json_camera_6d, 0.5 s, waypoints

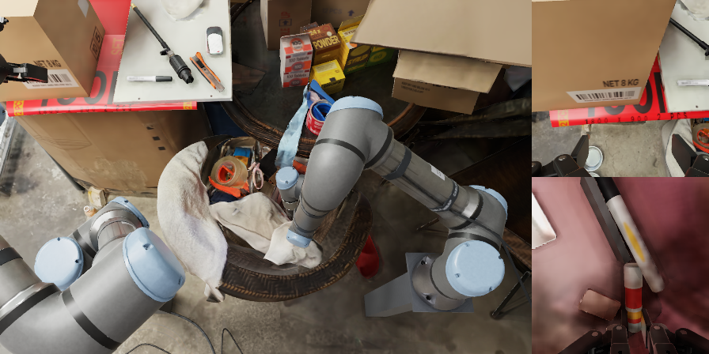R 136 187 1473, 22 61 76, 68 47 -57, 18. L -535 -221 867, 2 -9 100, 100 2 -2, 88. Camera 1137, -1 -40 -92
{"right": {"position": [0.136, 0.187, 1.473], "rotation": [0.699, -0.645, 0.309, 0.680, 0.466, -0.567], "gripper": 0.018}, "left": {"position": [-0.535, -0.221, 0.867], "rotation": [0.017, -0.996, -0.088, 1.000, 0.018, -0.015], "gripper": 0.088}}

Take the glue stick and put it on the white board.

{"right": {"position": [0.119, 0.150, 1.426], "rotation": [0.698, -0.644, 0.313, 0.684, 0.468, -0.560], "gripper": 0.000}, "left": {"position": [-0.535, -0.221, 0.867], "rotation": [0.016, -0.996, -0.088, 1.000, 0.018, -0.015], "gripper": 0.088}}
